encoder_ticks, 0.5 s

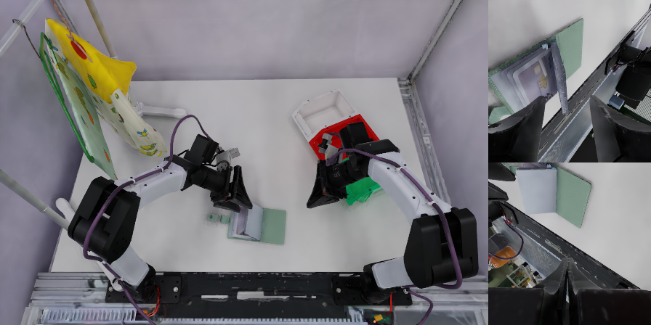R joints 12 84 59 -57 -38 14, 206 -145 124, -2 63 -77, 1 -77 -64, 0. L joints -28 96 53 -22 44 -31, 217 38 76, -6 -76 -65, -11 -64 76, 49. Camera -134 2 972, 48 3 -88, 1 -100 -3
2187,3000,2718,1401,1611,2205,0,1725,3137,2647,1799,2544,1699,49

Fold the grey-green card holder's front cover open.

2187,3000,2718,1401,1611,2205,0,1757,3154,2636,1767,2574,1755,50
